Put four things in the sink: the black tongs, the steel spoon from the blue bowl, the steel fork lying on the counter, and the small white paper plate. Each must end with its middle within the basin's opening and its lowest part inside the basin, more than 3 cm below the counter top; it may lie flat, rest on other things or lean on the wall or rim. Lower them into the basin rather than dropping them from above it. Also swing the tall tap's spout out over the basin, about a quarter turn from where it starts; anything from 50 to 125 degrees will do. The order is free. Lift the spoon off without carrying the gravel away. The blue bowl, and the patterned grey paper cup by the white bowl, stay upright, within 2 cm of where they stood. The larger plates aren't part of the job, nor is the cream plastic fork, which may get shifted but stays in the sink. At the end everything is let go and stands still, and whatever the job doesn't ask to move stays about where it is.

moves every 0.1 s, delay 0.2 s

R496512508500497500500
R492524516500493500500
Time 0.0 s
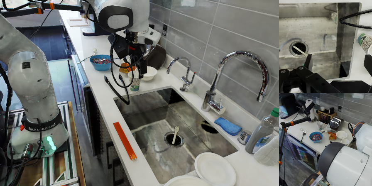C534 R501598428505598521460483590089e398491366

R492527518501492499500
R492530521502486498500
R493530522502480498500
R495527521502476497500
R497525520503474497500
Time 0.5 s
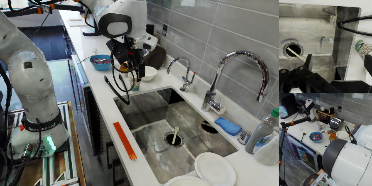C534 R498606433502598521449483584089e403490368

R498523518503474497500
R498521517503473497500
R498520517503473496500
R498518518504473495500
R499517518504473495500
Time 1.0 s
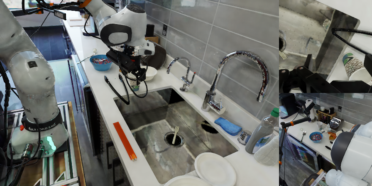C534 R495615438497597523424483562089e411488371

R499517517504473495500
R499517516504473495500
R499516517504473495500
R499516517504473494500
R500515517504473494500
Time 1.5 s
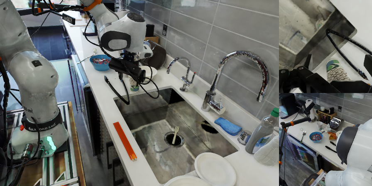C534 R492622443493597525406486532089e418488375

R499516517505474494500
R499516517505474494500
R499516516505474494500
R499516516506473494500
R499518516506473494500
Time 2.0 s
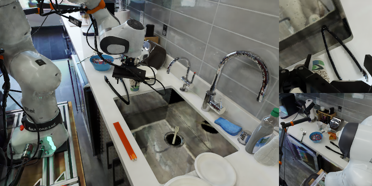C534 R488628448490596527401490498089e423489380

R498519516506474494500
R500521515505479494500
R501520513504485495500
R503518511503489496500
R505515510502492497500
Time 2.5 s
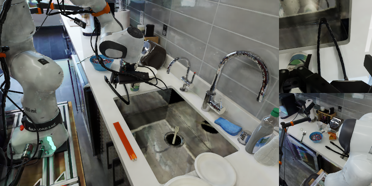C534 R484635452486594530405496469089e428490386

R506512510502494497500
R506510509502495497500
R505509509502495497500
R505508509502496497500
R505508509502496497500
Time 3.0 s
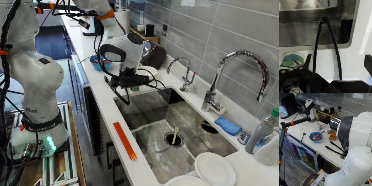C534 R483640453484594530408497461089e431491392

R505505508501497497500
R505503507501498497500
R506501507501499497500
R506500507
R505499506
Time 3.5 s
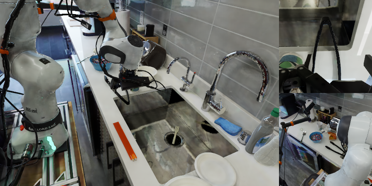C534 R483642454484594530409498458089e432492395

R505499506
R504500505
R503500503
R502501501
hold
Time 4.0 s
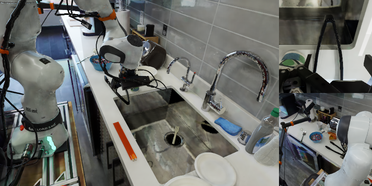C534 R484642456486594531409500458089e432492395

hold
hold
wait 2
R501504497
R502510494500498500500
R501517496
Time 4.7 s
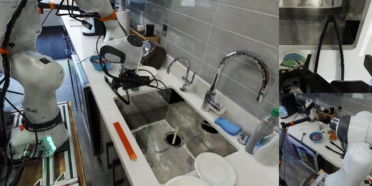C534 R485642456486594531409500458089e433493397

R501522498
R500527502
R499530506
R499527507
R501523506
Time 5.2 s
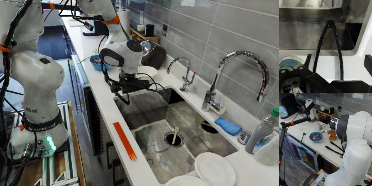C534 R483649455486594532410501457089e435495402

R503515504
R504510503
R504504501
R503501501
R503500500501500500460
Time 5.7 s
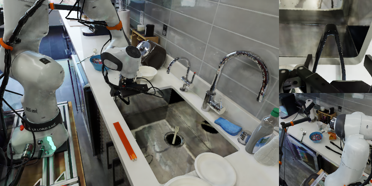C534 R483656457485594530410500456089e438498408

R503499500501500500460
R502499499501500500460
R502499499501500501460
R502499499500500501460
R501499499500500501460
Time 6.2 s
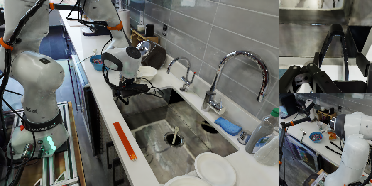C534 R483656457485594531410500456057e439499409

R500499500500500501460
R498500499500500501462
R496501499500499501470
R496501499500499501470
R496501499500499501470
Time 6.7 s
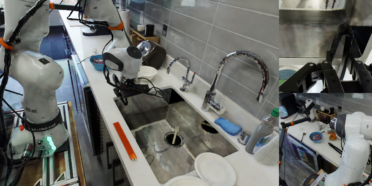C534 R484655457486594531410501457030e439499408

R496501499
R496501499
R496501499
R496501499
R497492498
R497484497
R500470493
R503456489
R504458491502503500490
R501465494503504500490
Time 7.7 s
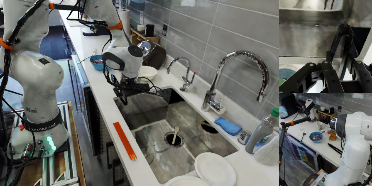C534 R484653456484595528412499453030e438497406

R498477496503504500490
R498485497502503500490
R499489498501503500490
R501490499501503500490
R501491500
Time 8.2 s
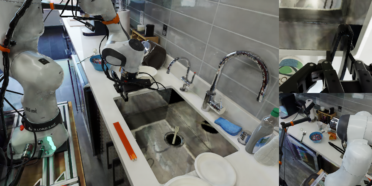C534 R485647454484594530411499454030e435494399

R500492501
R499495501
R499498501
hold
R499502501
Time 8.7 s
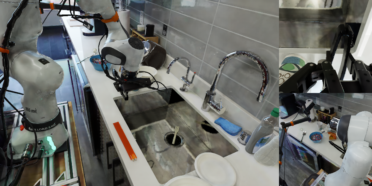C534 R485644454485594531410500457030e433493397

R500502501
R500502501
R501502500
R502502500
R502502500
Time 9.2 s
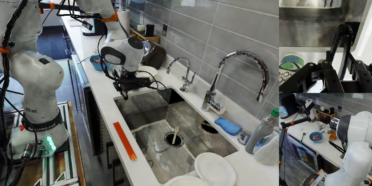C534 R484644454485594531410500456030e433493397

R502502500
R501502500
R501502500
R501502500
R501502500
R501502500
R502501500
R502501501
R502500501
R502500501
R502500501
R502497487499499501490
R502493473
R496495460498498504490
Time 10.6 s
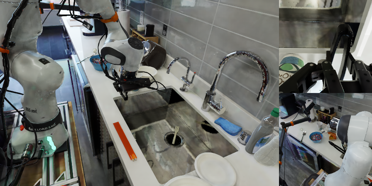C534 R485644454485594530410500456030e434493396

R487496452498498507490
R480497449498497509490
R481494464499498507490
R486494465499498507490
R492495463498498507490
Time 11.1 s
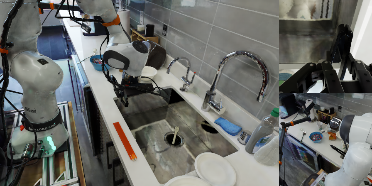C534 R485646438479595524412492453030e435492393

R496496456498499508490
R497496464499500507490
R506495467499501506490
R515495470499500505490
R524495469499500505490
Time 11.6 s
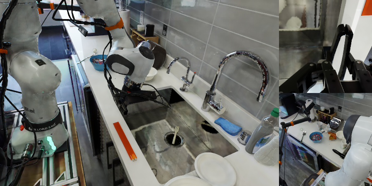C534 R485647425472594520414484452030e436492390

R522496476499500504490
R526499476499501504490
R529502476499501503490
R534504474499501504490
R528504478500500503490
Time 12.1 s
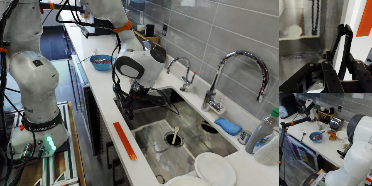C534 R495646416471594518413481455030e440493389

R530507479500501503490
R532511479501502503490
R536513479501503503490
R529512484502502503490
R527519487503504503490
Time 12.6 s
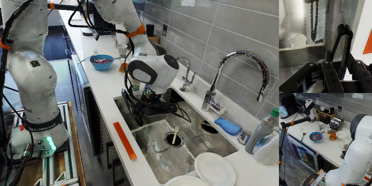C534 R507648407470594517412480458030e448497393

R525527490504505503490
R527533490505506503490
R521528494505504502490
R517534497505504502490
R514538500506504502490
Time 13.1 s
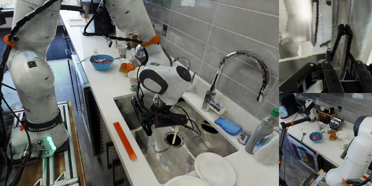C534 R517656400471594519409479463030e459505397

R514544501506504501490
R512537501505503501490
R511540501505503500490
R511543502505503499490
R510547503505503498490
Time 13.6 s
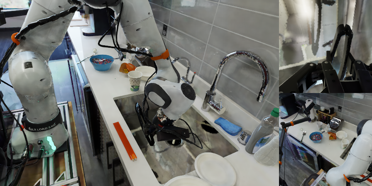C534 R520669398469592522408477467030e470515400

R508539502504502498490
R507537502503502499490
R507533504503502499490
R507530505504502498490
R507527505504502498490
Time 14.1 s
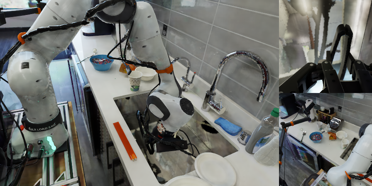C534 R521683398469592524408478468030e478525401

R506520504504501498490
R505517503503501498490
R505514504503501498490
R505512504504502498490
R504512505504502498490
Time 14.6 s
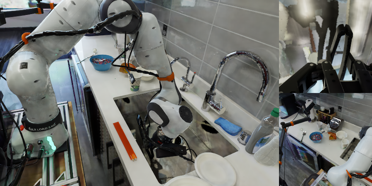C534 R522691398469592524408478468030e482531401

R504511504504502498490
R503511504503501498490
R503510504503501498490
R503508504503501498540e506504489
R503505504504502498540e505502489
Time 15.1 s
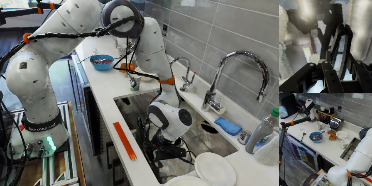C534 R522695398469592524408478468030e484534401

R503503504504502498540
R503501503503501498540
R503501503503501498540
R502501504503501498533
R502501503503501499524
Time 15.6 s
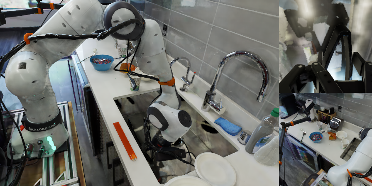C534 R523696398470592525408479468065e484535400

R501500501502501499514
R501500500501501499505
hold
hold
hold
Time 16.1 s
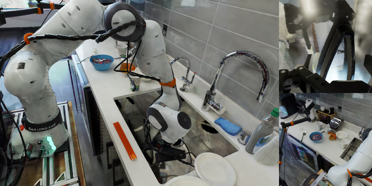C534 R523696398472592528407481469089e485535398

hold
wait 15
R501478500
R502458499
R502435501500502500460
R498419505500503501460
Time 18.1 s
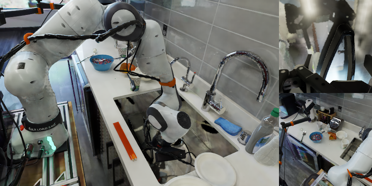C534 R524694398473592527407482469089e482531398

R492410512501505502460
R486409517501507503469
R480412525500510502479
R476417530499512502488
R471423538498514502500
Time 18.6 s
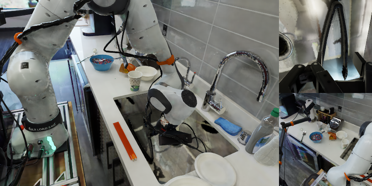C534 R527666402477593529404484476048e468513397

R468428544498516501500
R467435548497518501500
R468441550496520499500
R469446552494521499500
R470450554493522498500
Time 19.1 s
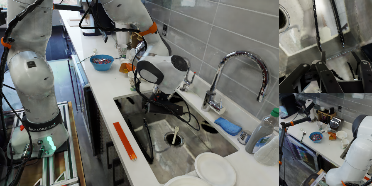C534 R518641421483594531402483497045e447497392

R474458550493520498500
R479466544494518498500
R483472537494516499500
R491480524495512499500
R493483525494512499500
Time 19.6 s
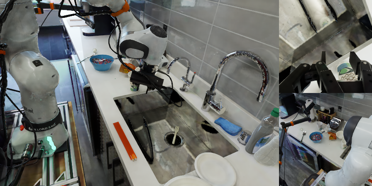C534 R508627442490596528404484522045e432491386

R493484529494513499500
R491483535493514499500
R494485530494511499500
R496486533494512500500
R498487536494513500500
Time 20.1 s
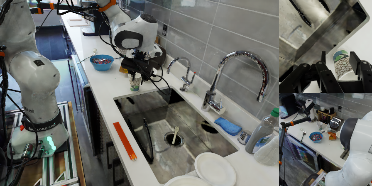C534 R502622454494597523408485537045e427490385

R497487541493515500500
R499490535494512501500
R498494537493512502500
R499498538492513503500
R498499542491514503500
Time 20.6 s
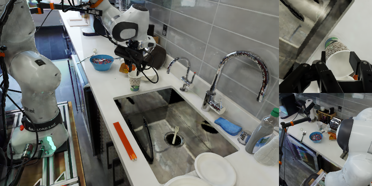C534 R497617467497598520415487552045e426490387

R500501536492511503500
R500502538492512503500
R500504540491513504500
R499504544490514504500
R501504538491511503500
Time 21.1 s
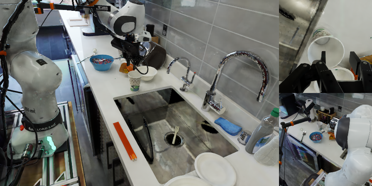C534 R493616481496599516425487565045e428491394

R501506539492512503500
R501507541491513503500
R500507544491514504500
R502507538492511503500
R502508539492511503500
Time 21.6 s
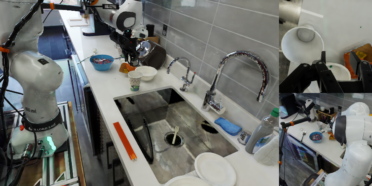C534 R488616496494599511437487577045e432495403

R501509540491513503500
R499508545491514503500
R501508538492511502500
R500508539492511502500
R500509540492512502500
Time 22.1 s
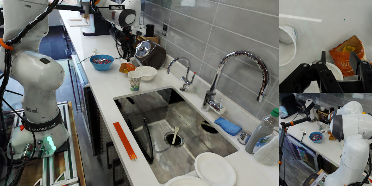C534 R484618511490599508449488585045e435500413

R498508544492513502500e518530537
R500508537492511502500e517528532
R500508538492511502500
R501509539492512502500
R500508543492513502500
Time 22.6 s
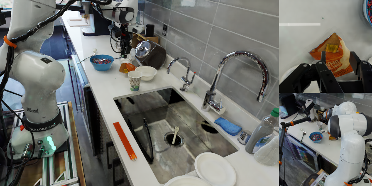C534 R478619525487599505461490592045e437506422

R501508536493511501500
R498509538493511501500
R497510540493512501500
R495510542493512501500
R498510536493510501500
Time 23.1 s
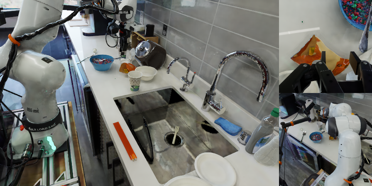C534 R474620538485599503474493596045e439515431

R499513531493509500500
R501515526494508500500
R503516521494508500500
R504515517495507500500
R505514513495506500500
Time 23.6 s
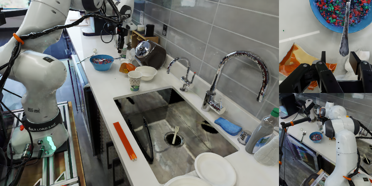C534 R469622550483598502484495599045e439524439

R506511510495505500500
R506510509495505500500
R505509508495504500500
R505509507495504499500
R505510507496504499500
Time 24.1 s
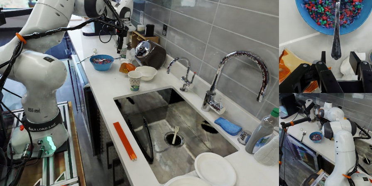C534 R467625555482598501488496599045e440530443

R506509504496504499500
R508508501496503499500
R509506498496503499500
R510505497496503499500
R509505496496502499500
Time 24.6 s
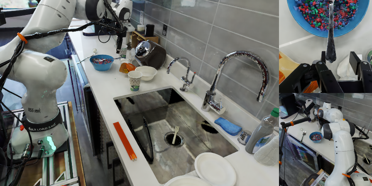C534 R466626557482598502489496599045e439533445

R509505496496502499500
R509504498496502499500
R509502500
R506500501
R504499501
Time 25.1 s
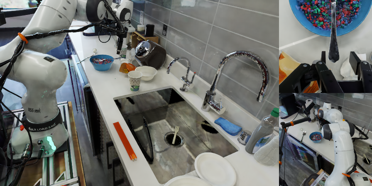C534 R467628556482598498491500600045e440535446

R501498500
R500498500
hold
hold
hold
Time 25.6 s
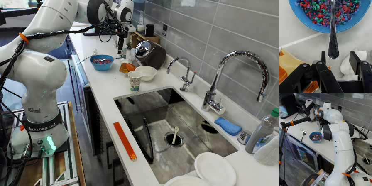C534 R469627557483599498492501600045e440537447

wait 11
R499506497500499500500
R498511496500498500500
R498517496
R498520498501497500500
R498524501502497499500
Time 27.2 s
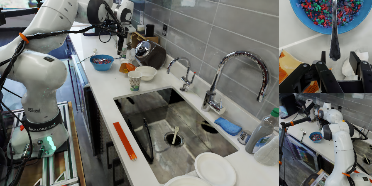C534 R468630555482598496491502600045e440537447

R497528503503498499500
R498525504503498499500
R499521504503498499500
R500514505503498499500
R501509505503498499500
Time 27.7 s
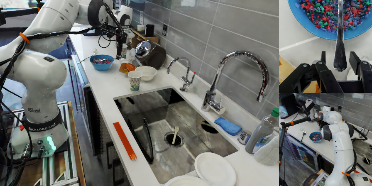C534 R466639554482598495490503599045e440538447

R502504505503498499500
R502502506503499499500
R502501506503499499460
R502501506503499499460
R502501506503499499460
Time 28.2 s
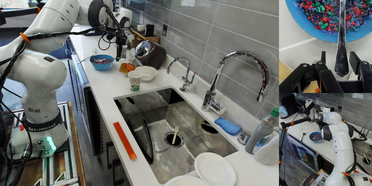C534 R466640554482598495490503599043e441539448

R501502504503499499467
R500502502502499499477
R500502500501499500477
R499502499500500500477
R499502498
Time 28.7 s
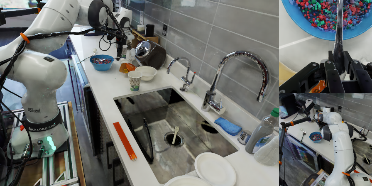C534 R466640556483598498489500599023e440539448

R499502498
R499502498
R499502498
R499494498
R499485498
R499471498
R499457498
R499460497
R497469494
R497480493
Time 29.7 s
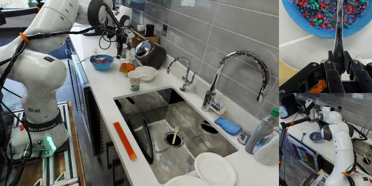C534 R467634557483599500489498599023e440537447

R497489492497500501490
R497492492497501501490
R497492492497501501490
R498491494
R499492496
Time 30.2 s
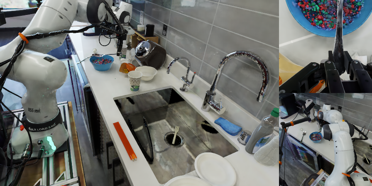C534 R467632556483599499488499599023e440535446

R499494498
R499498499
hold
R499502500
R499502501
